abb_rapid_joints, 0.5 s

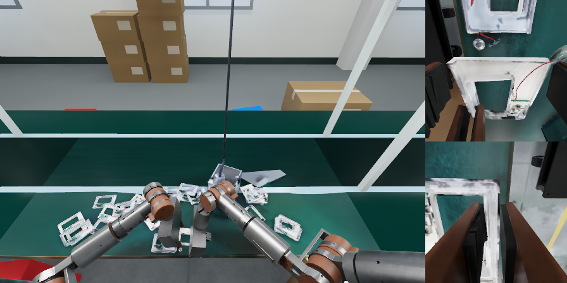R joints -62 112 70 -54 2 80 129, 475 71 70, -1 20 -98, -100 -2 1, 10. L joints -102 -98 131 -92 -9 97 -147, 502 129 85, 0 -16 -99, 100 1 0, 68. Torso joints 581. Base. Camera 153 1 865, 75 0 -66, 0 -100 0
T_ROB_R: MoveAbsJ [-61.8,112.0,69.5,-53.6,2.2,79.9,128.8], vmax, fine, tool0;
T_ROB_R: g_MoveTo 9.7;
T_ROB_L: MoveAbsJ [-102.4,-97.8,131.4,-91.9,-8.9,97.5,-146.8], vmax, fine, tool0;
T_ROB_L: g_MoveTo 68.1;
Set_torso [580.7];
Set_base [0.0,0.0,0.0];

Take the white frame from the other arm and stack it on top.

T_ROB_R: g_MoveTo 5.6;
T_ROB_L: MoveAbsJ [-102.5,-97.9,131.4,-91.7,-8.8,97.4,-146.8], vmax, fine, tool0;
T_ROB_L: g_MoveTo 60.8;
